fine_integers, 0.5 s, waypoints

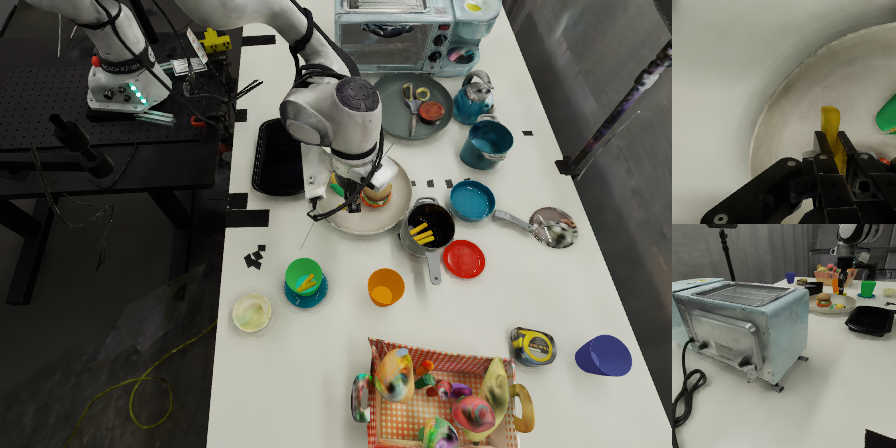R 534 -420 67, 0 0 -100, -1 100 0, 11. Camera 460 -863 844, 4 45 -89, 100 -8 1
53363,-42011,6738,-233,31398,-3,1053

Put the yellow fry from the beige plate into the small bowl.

40527,-54771,14238,6,31168,-4064,31
